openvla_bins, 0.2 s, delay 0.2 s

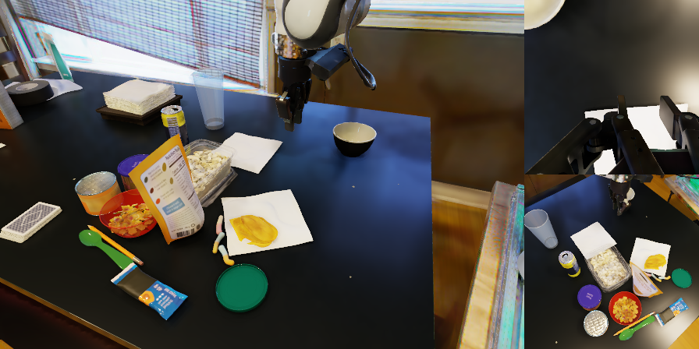R 78 -129 747, 4 77 63, -51 56 -65, 35. Camera 463, -3 -81 -59

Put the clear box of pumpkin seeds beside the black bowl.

106 128 129 121 126 131 101
